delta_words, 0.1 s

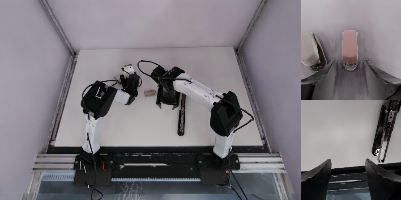R 59 824 422, 2 99 17, 99 0 -13, 52. L -167 932 667, -25 33 91, 96 1 26, 45. Camera 957, -3 87 49, 100 3 0

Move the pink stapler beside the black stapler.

R close 1 L left 1 down 5 away 9 tipaway 1 close 1
